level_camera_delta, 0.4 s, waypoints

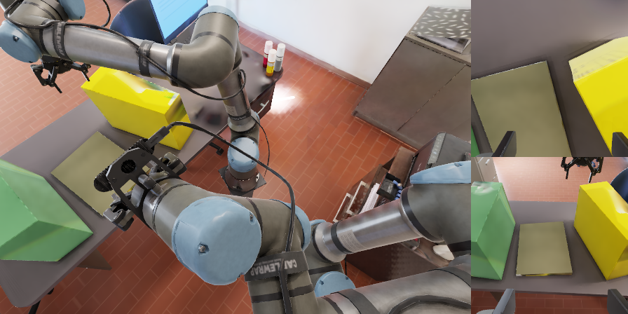R -197 427 179, -61 62 49, 62 0 78, 88. L -545 581 587, -4 100 -7, 76 7 65, 88. Camera 881, 0 88 47, 100 0 0

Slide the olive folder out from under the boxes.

R500500500500500500500 L380572439511475502500
